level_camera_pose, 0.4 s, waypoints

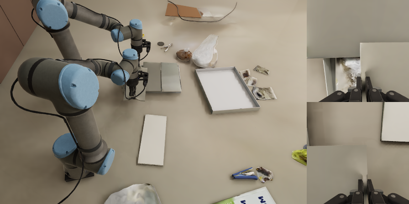R -120 859 800, 0 100 -1, -4 -1 -100, 9. L -109 856 1112, 0 100 0, -3 0 -100, 9. Camera 977, 0 75 66, 100 0 0
R470715450500600499496499400009 L473714528500600500497500400009

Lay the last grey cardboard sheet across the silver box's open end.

R463716475500600499499499400000 L464715552500600500499500400000
